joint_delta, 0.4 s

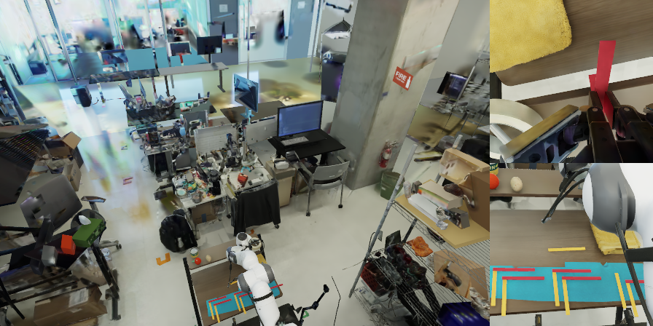R joints 6 54 -13 -79 11 151 3, 808 -62 168, 32 -8 -95, 20 98 -2, 11. Camera -528 370 2040, 77 -27 -57, -33 -95 0

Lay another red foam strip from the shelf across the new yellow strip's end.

R612387387261517584705489
